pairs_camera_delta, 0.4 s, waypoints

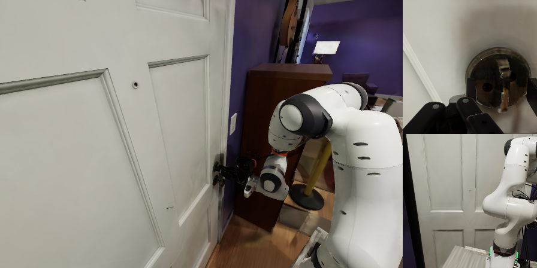R 105 197 880, -85 -24 47, 50 -7 86, 49. Camera 549, -4 -86 -51

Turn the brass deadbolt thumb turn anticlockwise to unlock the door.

position x=-1 y=-1 z=+1 rotation rx=-0.6 ry=+0.1 rz=+0.4 grip=-1
